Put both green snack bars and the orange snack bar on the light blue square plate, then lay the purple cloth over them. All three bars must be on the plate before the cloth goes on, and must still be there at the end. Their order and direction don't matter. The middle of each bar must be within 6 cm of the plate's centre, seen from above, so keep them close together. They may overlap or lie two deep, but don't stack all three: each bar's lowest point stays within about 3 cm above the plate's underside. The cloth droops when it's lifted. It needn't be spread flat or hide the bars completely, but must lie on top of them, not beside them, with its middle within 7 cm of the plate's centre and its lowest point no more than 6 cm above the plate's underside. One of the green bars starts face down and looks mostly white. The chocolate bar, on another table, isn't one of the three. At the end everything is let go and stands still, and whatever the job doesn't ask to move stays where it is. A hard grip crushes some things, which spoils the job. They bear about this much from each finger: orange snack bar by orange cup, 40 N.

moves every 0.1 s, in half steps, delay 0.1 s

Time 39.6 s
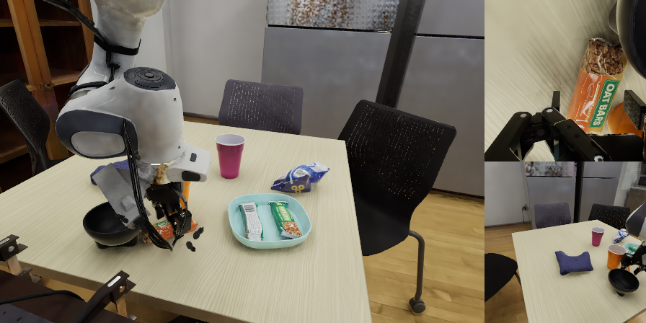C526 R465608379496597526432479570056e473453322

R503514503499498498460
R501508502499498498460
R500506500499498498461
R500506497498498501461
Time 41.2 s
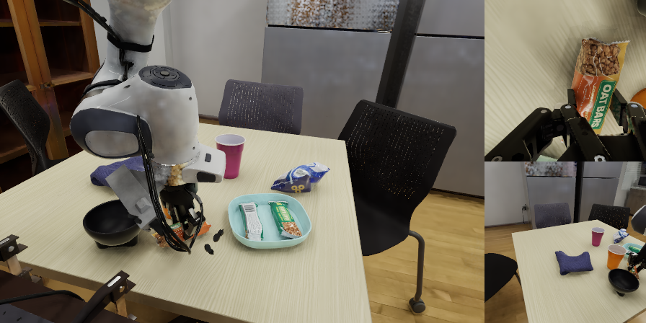C526 R473605376497597526432480570039e472449319

R510412474
R498432473
R491452474
R488468476
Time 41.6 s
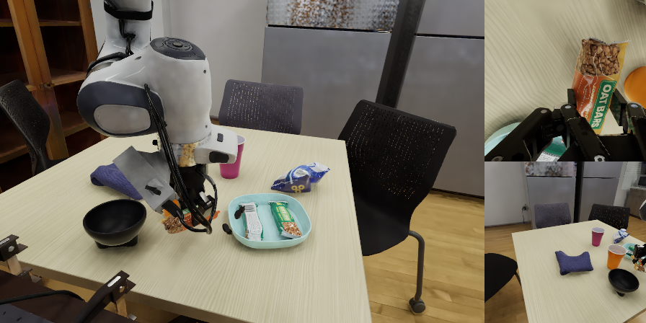C526 R477596375497596526430479568039e466440314

R485476479
R485480482
R486480483
R487480485
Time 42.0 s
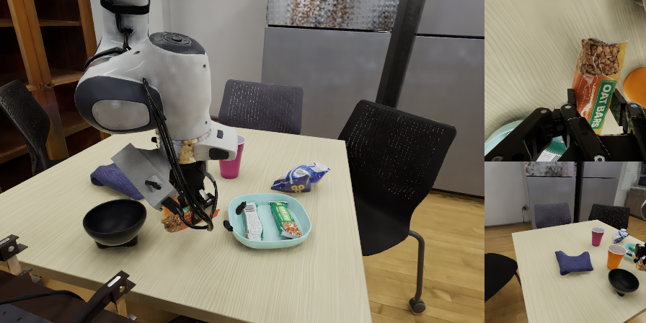C526 R477595374497597526430480568039e464438314

R491480486
R495482491
R496488495
R499496498
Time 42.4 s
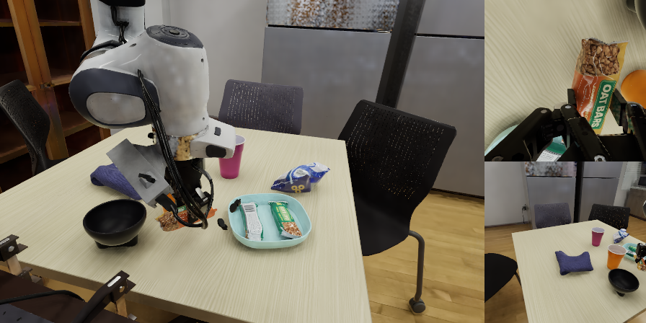C526 R476593373496597525431479570039e462435313

hold
R500504503
R500506503
R500506503
R500506503
R500506503
R500506503
R501506504
R501504504
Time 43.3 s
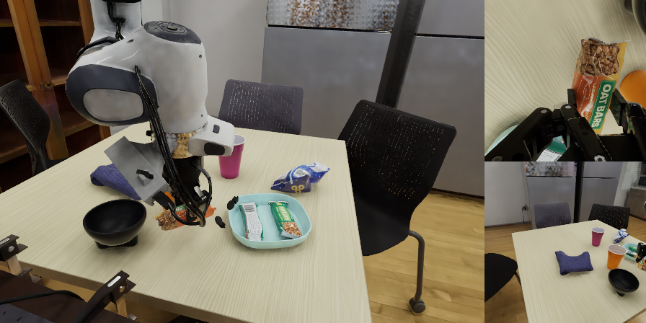C526 R475592372496597525431479570039e461434312

R504502505
R505500506
R505500506
R504500505
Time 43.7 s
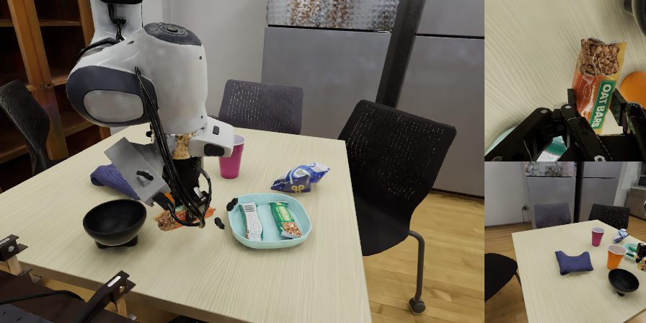C526 R475592373496597525432479570039e461435312

hold
hold
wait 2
R524498506499484496490
R546498514499468493490
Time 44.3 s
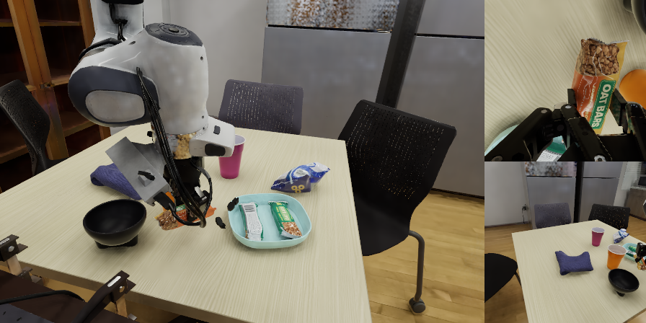C526 R475592373496597525431479570039e462435313

R563496523498454491490
R570494528497448490490
R573490528497446490490
R570488528495444491490
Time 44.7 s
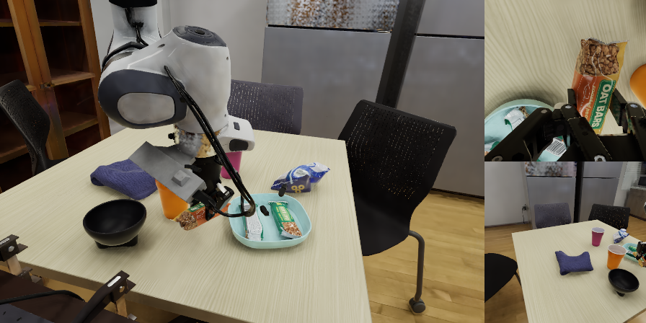C526 R486593377496597524417484553039e461436315

R567488527495442491490
R569490526495442491490
R569494526495444491490
R569498526492444491490
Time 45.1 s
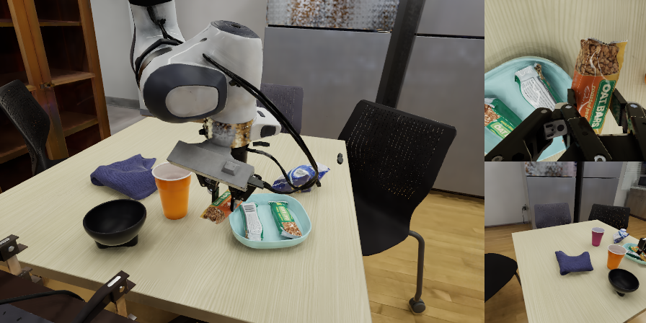C526 R495591381496597522406489532039e461436316

R569502526492444491490
R569502526492442491490
R570504528492442491490
R573506525492444491490
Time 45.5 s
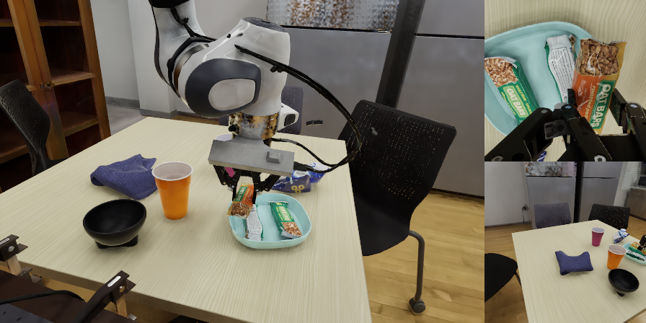C526 R506590385496598519400494507039e463439317

R572518524492444491490
R569530523492444491490
R548528514495458494490
R533540509496474498490
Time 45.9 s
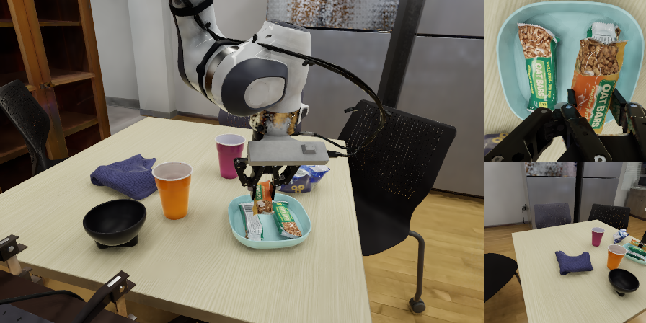C526 R516592389497599516402500479039e467444320

R523544502496486501490
R516544500496490501490
R513540500496492501490
R513532500497494500490
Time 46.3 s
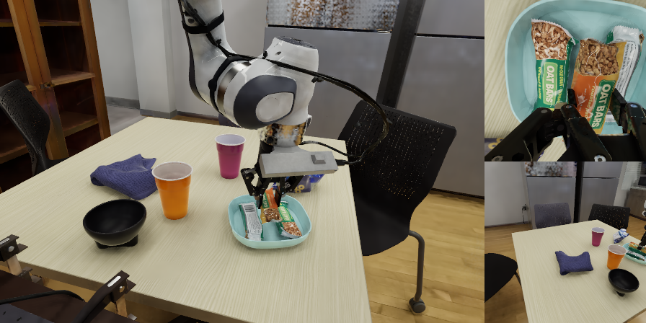C526 R518598390496599516403500475039e470449322

R513526500496494498490
R512520498497494497490
R510518500497494497490
R509518498497494497490
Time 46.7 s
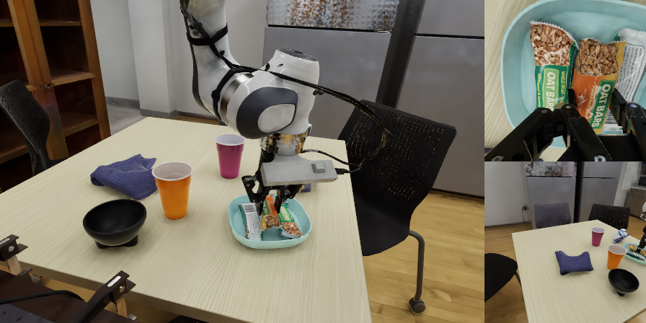C526 R519602390495599515403499475039e472452323

R509520498497494497490
R509514498499494496490
R509510498499494496490
R507506496497494497490
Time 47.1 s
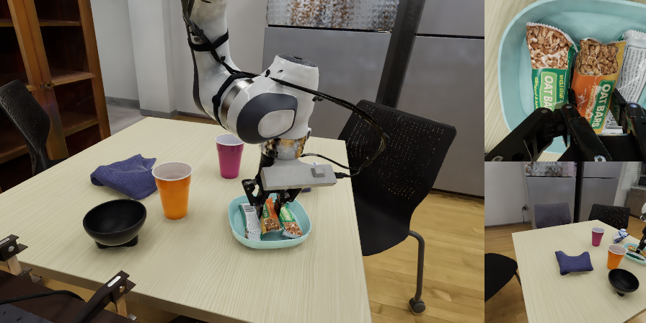C526 R519604390495599515403499475039e473454324

R507504496497494497490
R507504496497494497514
R507504496497494497513
R507504496499496498513
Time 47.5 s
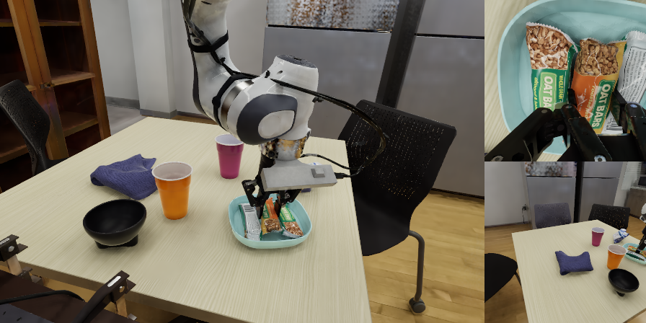C526 R519604390495599515404499473045e473454324

R505502496499498498506
R502502496
hold
hold
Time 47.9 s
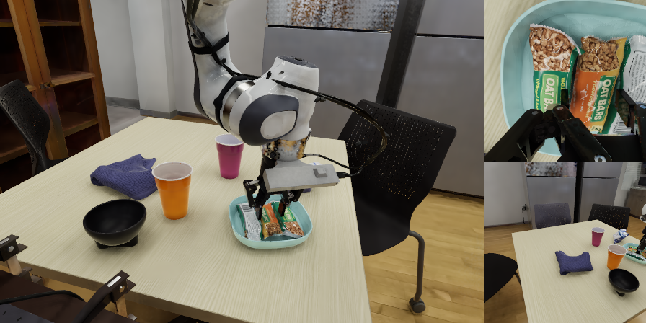C526 R520604390496599514404500473051e473454324

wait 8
R497468500
R497438500
R487394506498506501500
R471358509497514503500
R431352521494522502500
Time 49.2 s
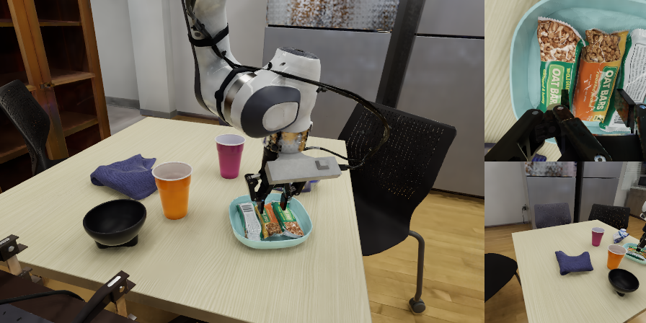C526 R521599392497599515404501473051e470451323

R397362529493530504500
R379400530493530504500
R380432527493528504500
R392456520493526504500
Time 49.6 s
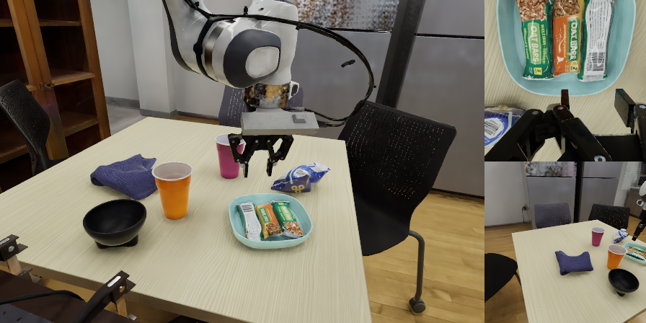C526 R507580401498599513401500485051e458440322

R426472504493522504500
R434472505494520502504
R434470511494522502500
R423464517494524502500
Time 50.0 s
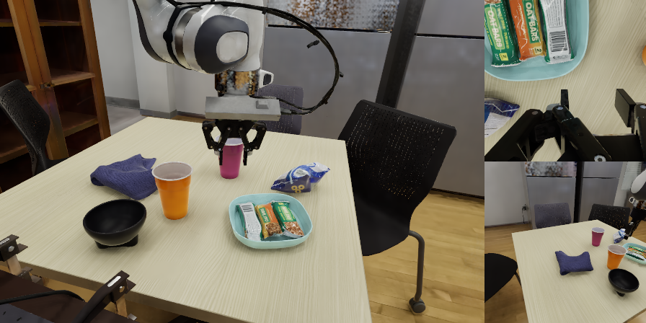C526 R497578404498599512400499492054e451437324

R433468514494518502500
R429468515494518502506
R428468516493520501506
R422468518493522501505
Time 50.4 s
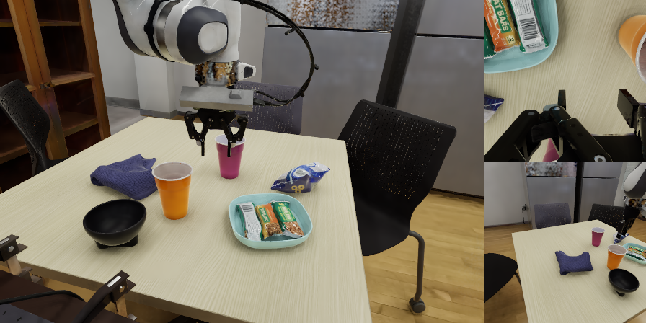C526 R486576410499599511400499500059e446435325

R435472512493518501500
R432476515494520502505
R432482518494522502505
R424486524493522501500
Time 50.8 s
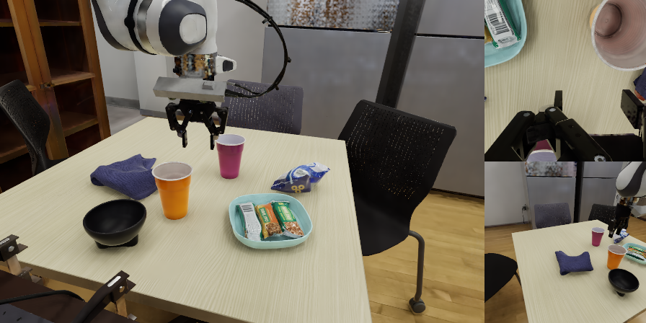C526 R475574414499600509400499508065e441434327

R439486520493518501500
R435492525493518501506
R435500528493520501506
R430506535493522501505
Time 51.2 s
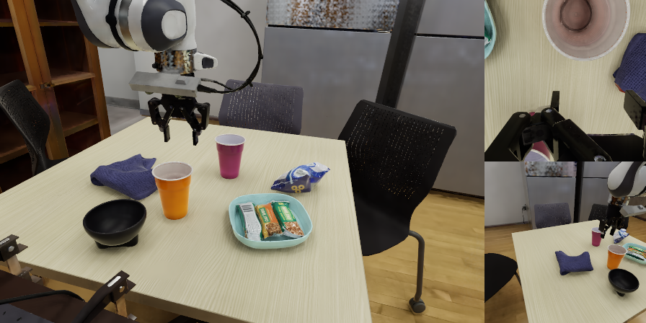C526 R464573418500600508401498516071e436434328

R446510529493518501500
R442516533493520501506
R441518536493522501506
R432520541493524501505
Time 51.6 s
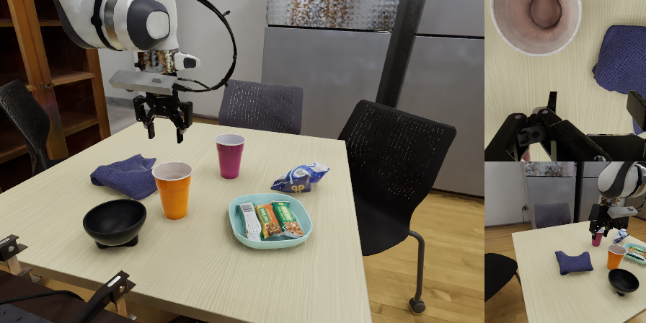C526 R454575423499600506403498524076e432436331

R444516533494518499500
R441518536494518499500
R440518537492520499500
R432520541492522499500
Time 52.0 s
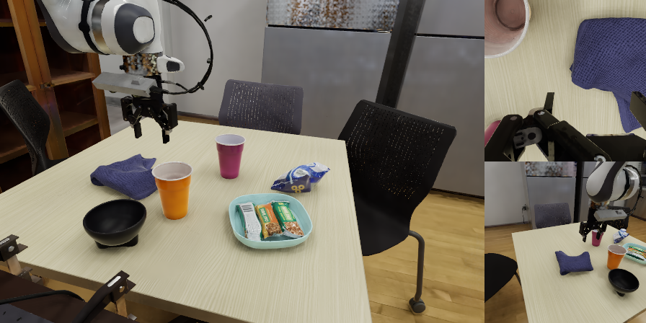C526 R442578429500600505406498533078e427439336

R446516535493518501500
R450516534494518499500
R459514529494516499500
R464512525494516499500
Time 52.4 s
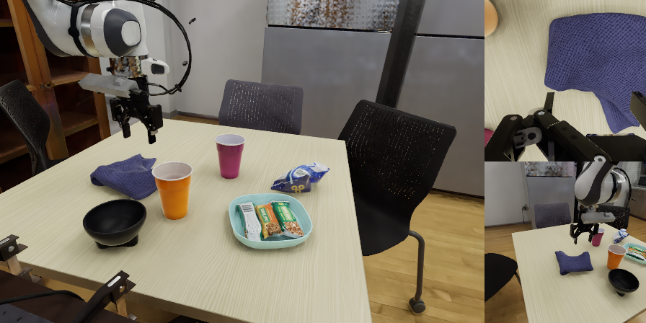C526 R434580433500600503408499538078e424442339

R467510522493514501500
R473508520493514501500
R477506516494512499500
R483504514496512501500
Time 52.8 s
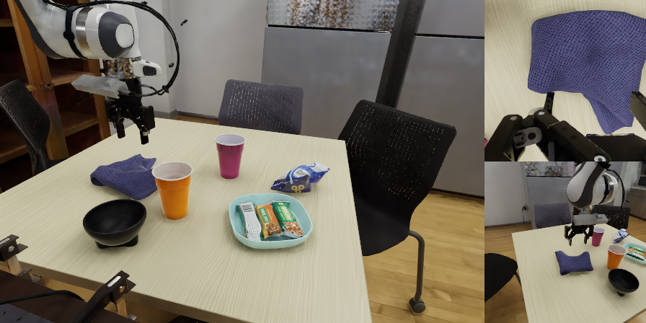C526 R429582436500600502409499542078e421445341

R483504511496510501500
R484504508496510501500
R482504510496510501500
R485502507496510501500
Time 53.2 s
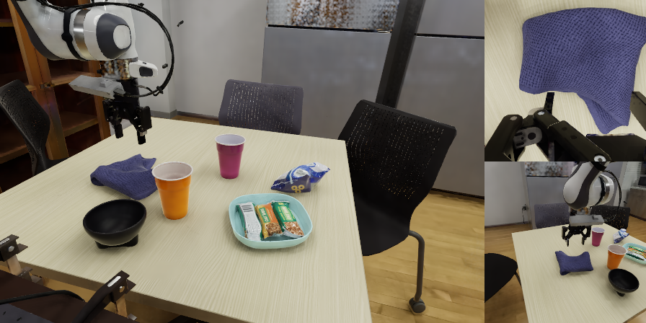C526 R426582438500600502411499545078e420447342

R488502505496508501500
R493500504496508501500
R494498502496506501500
R496498501496506501500
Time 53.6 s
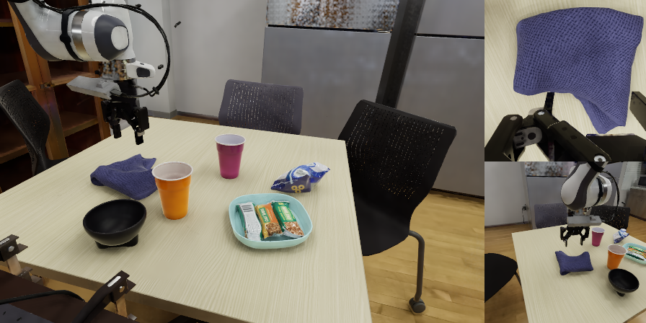C526 R425583439501600502411500546078e419447343

R497498500496506501500
R497498500496506501500
R497498500494506502500
R497498500496504501500
